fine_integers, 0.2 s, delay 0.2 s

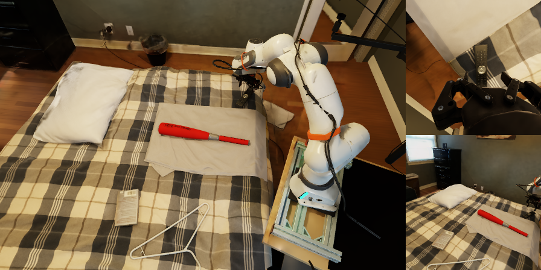R 458 -515 107, 1 -1 -100, 97 -23 1, 87. Camera 231 620 1187, 24 -53 -81, -91 -42 0
45753,-51460,10710,24575,19430,-5,8663

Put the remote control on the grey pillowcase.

45645,-52893,9604,23955,20392,82,8700
